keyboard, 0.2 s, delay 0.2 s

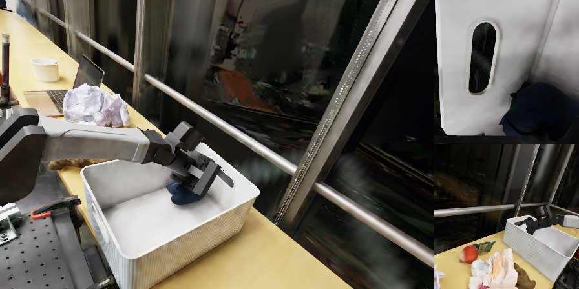R 19 454 611, 54 64 55, -35 76 -55, 57. Camera 560, 11 49 87, 97 -22 0

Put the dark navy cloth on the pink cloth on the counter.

> d1 w1 x1
